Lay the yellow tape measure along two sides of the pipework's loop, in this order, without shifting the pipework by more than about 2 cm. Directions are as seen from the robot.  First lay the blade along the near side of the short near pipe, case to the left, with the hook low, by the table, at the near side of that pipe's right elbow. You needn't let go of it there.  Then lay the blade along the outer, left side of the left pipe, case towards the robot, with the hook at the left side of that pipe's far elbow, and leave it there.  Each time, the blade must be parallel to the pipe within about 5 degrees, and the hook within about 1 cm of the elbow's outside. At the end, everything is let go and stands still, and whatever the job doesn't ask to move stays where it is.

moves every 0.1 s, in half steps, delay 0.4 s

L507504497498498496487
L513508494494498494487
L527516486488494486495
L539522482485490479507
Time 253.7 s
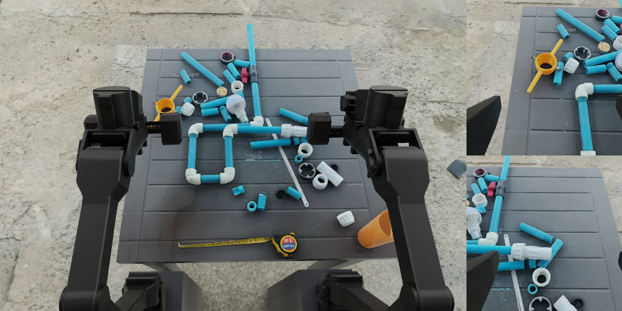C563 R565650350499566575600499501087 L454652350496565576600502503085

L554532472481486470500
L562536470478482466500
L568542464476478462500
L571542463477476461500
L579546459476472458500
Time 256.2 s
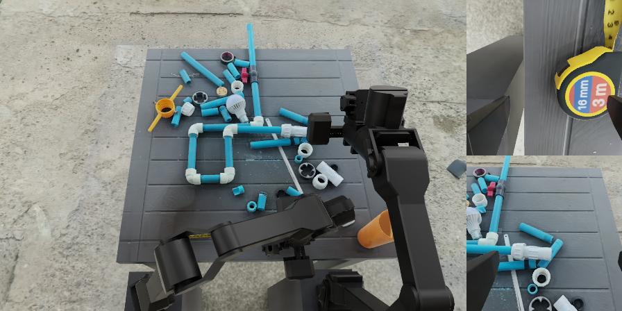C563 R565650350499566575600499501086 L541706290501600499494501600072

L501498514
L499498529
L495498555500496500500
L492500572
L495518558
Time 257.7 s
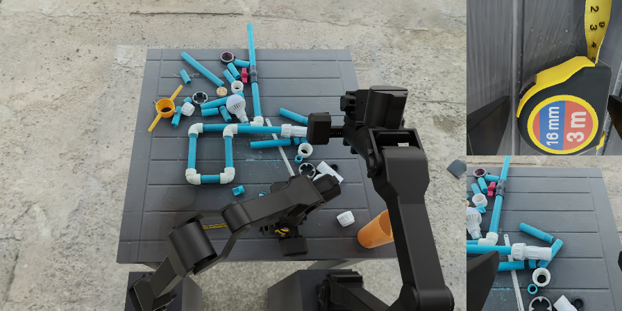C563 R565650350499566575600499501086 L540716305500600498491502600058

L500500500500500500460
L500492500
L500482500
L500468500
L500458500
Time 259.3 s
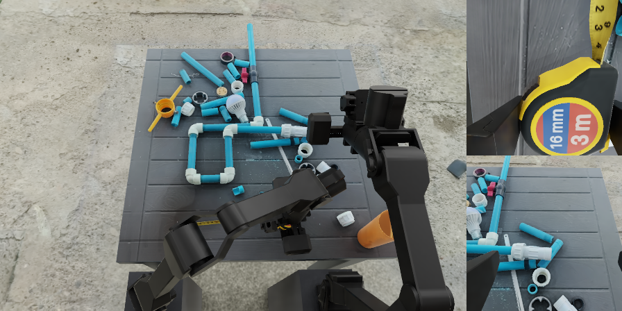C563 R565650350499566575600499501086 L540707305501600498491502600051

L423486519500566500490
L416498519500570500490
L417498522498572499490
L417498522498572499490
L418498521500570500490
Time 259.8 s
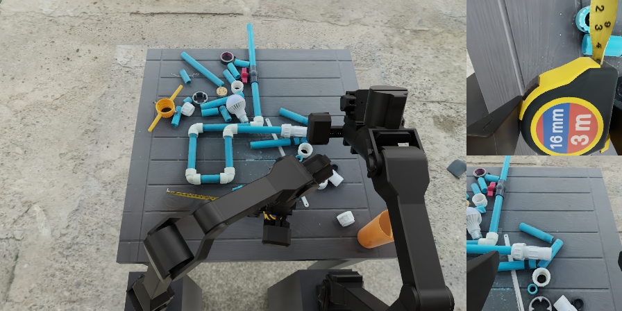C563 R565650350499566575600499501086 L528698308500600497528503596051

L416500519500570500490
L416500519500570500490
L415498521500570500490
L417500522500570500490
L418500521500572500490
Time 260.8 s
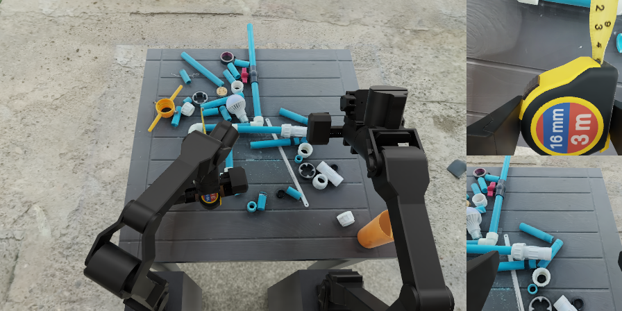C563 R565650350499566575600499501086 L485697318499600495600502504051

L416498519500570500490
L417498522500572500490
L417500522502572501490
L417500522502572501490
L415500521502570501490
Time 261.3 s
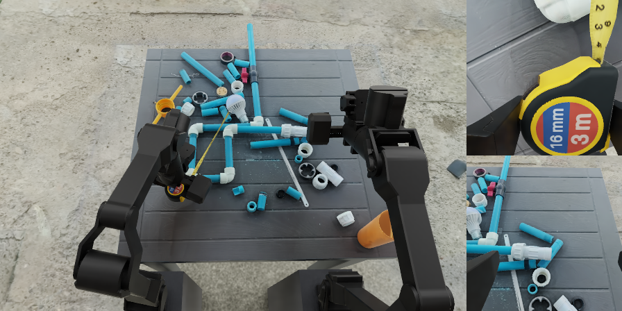C563 R565650350499566575600499501086 L464697324497600496584500446051

L415498521502570501490
L420508520500566500490
L427514521500562500490
L449538516502542501490
L469558512502526501490
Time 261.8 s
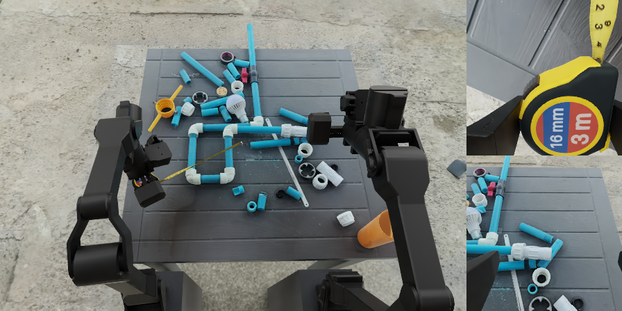C563 R565650350499566575600499501086 L442698329497600500537501407051

L489562510500510500490
L496556511
L499538513
L501526514
L499516513
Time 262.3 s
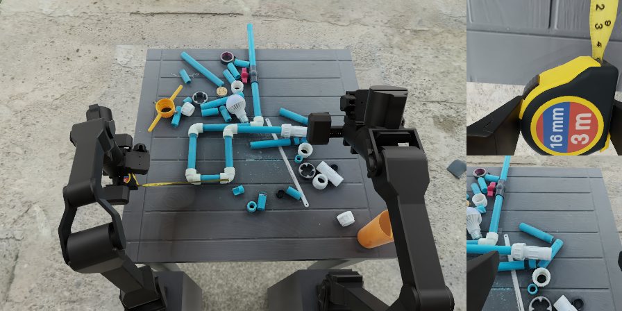C563 R565650350499566575600499501086 L431708333498600501504501400051

L499514509
L500508504
hold
hold
hold
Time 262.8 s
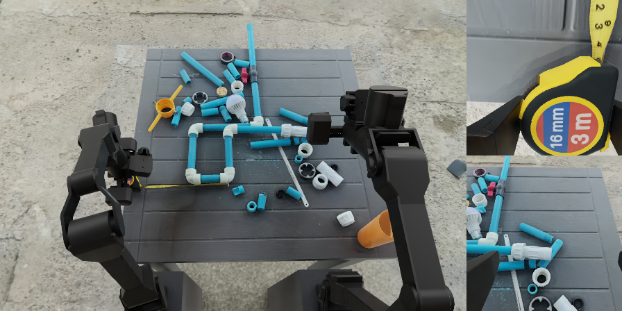C563 R565650350499566575600499501086 L431715335498600501504501400051

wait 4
L500486496
L500472488
L502448480500496500490
L508434472500492500490
L518438466501476498490
L527452463501462498490
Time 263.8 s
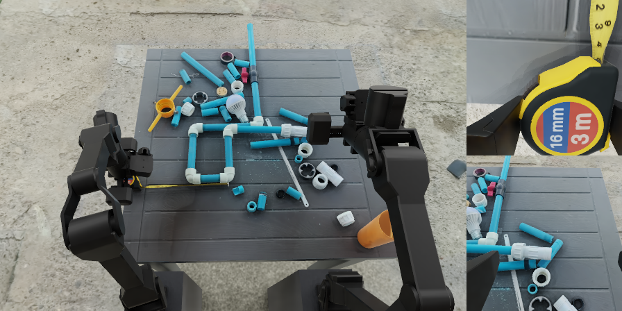C563 R565650350499566575600499501086 L431713335498600501504501400051

L537472466501448498490
L543486467499438497490
L545496468499434497490
L545500468499434497490
L545500471501434498490
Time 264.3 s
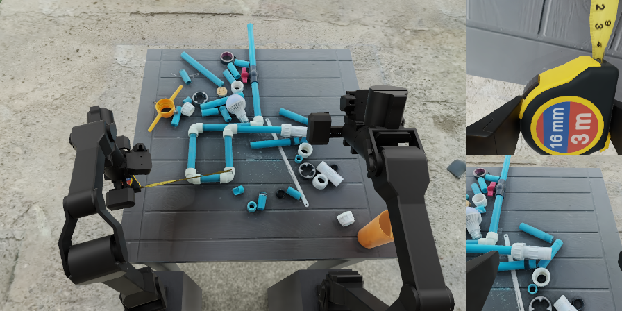C563 R565650350499566575600499501086 L436700327498600501528501404051

L545498471501434498490
L545500471501434498490
L544500470501434498490
L544502470501434498490
L544504470501434498490
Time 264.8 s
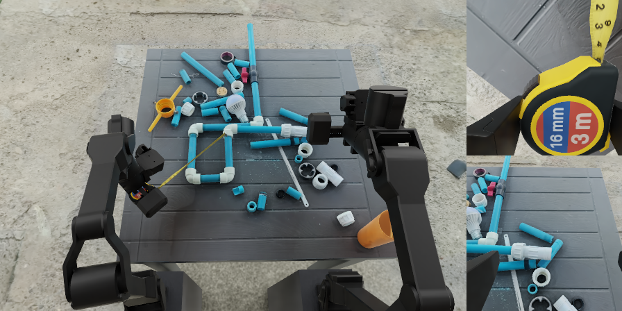C563 R565650350499566575600499501086 L448699319499600499577501436051

L538516476501444498490
L533526480503454499490
L521544489502474501490
L511560493500488500490
L508556498
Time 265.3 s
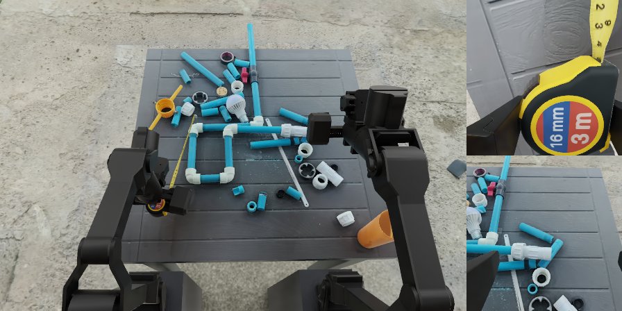C563 R565650350499566575600499501086 L459700312499600499599501487051

L510544499
L512528500
L512520500
L511516502
L507516500
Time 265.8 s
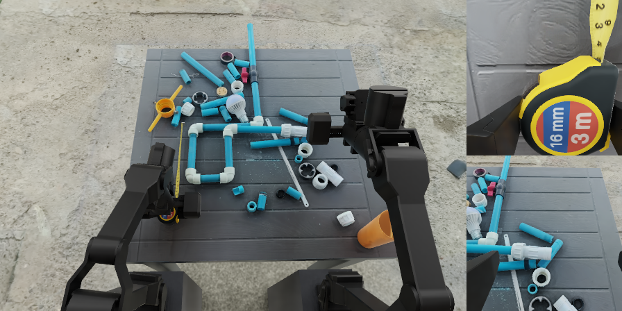C563 R565650350499566575600499501086 L463712310499600500600501499051

L504510500
L500504500
hold
hold
hold
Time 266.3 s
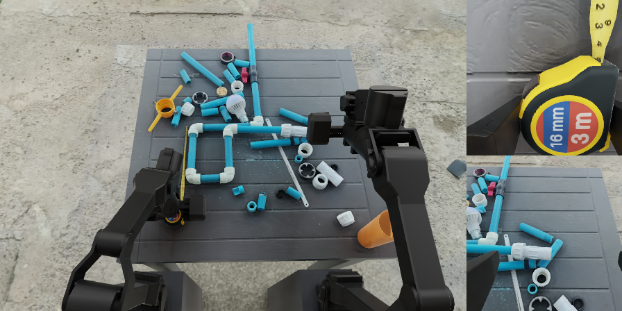C563 R565650350499566575600499501086 L465716310499600500600501499051

hold
L500500500500500500518
L500500500500500500518
L500500500500500500517
hold
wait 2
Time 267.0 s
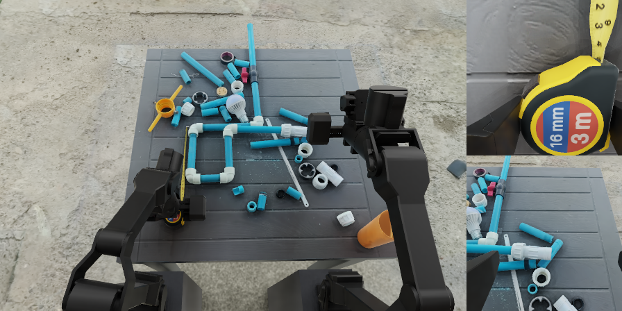C563 R565650350499566575600499501086 L465716310499600500600501499068

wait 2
L500482500500500500509
L500464500500500500509
L499432502502500501516
L499412502504500500510
L495394520525500501507
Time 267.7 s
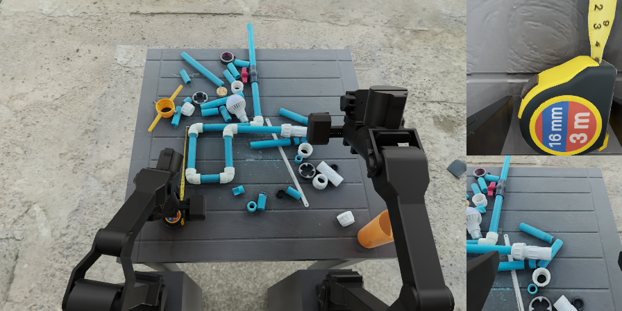C563 R565650350499566575600499501086 L465715311499600500600501499070

L491390534544500501500
L488398544557500502500
L489410545560500501500
L492436533545500499500
L494458522529500499500
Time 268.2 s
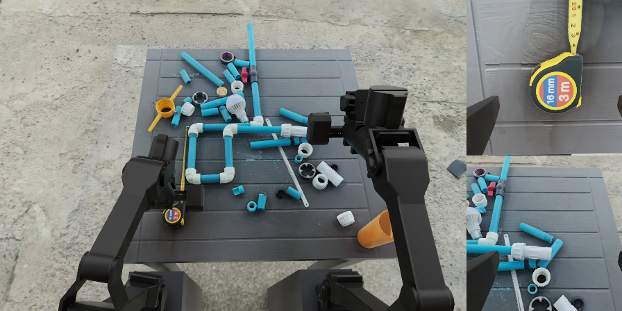C563 R565650350499566575600499501086 L464693315499599516600501499086

L497482510512500500500
L499496502
hold
hold
hold
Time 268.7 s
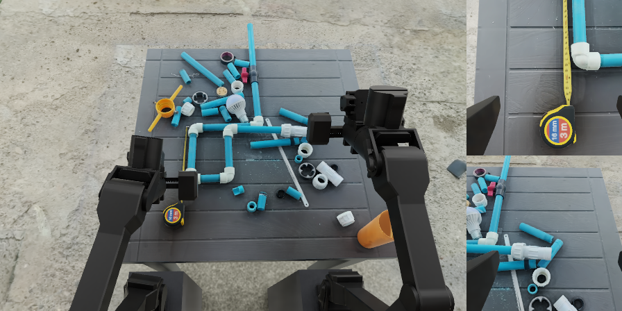C563 R565650350499566575600499501086 L462678322499588548600501499086

hold
hold
hold
hold
hold
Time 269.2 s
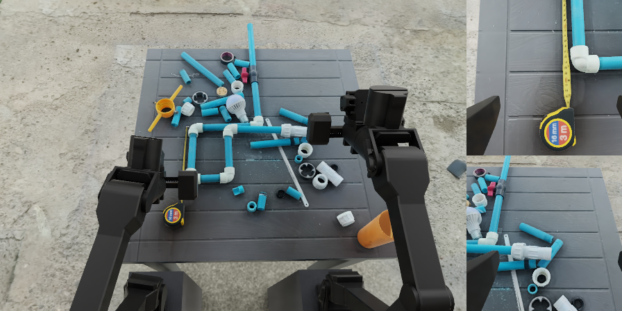C563 R565650350499566575600499501086 L462679322499588548600501499086

hold
hold
hold
hold
hold
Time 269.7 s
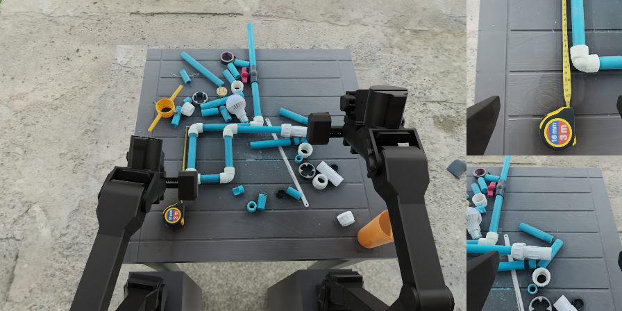C563 R565650350499566575600499501086 L462679322499588547600501499086

hold
hold
hold
hold
hold
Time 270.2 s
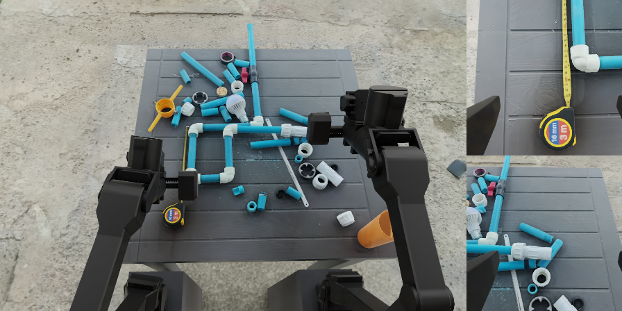C563 R565650350499566575600499501086 L462679322499588547600501499086

done
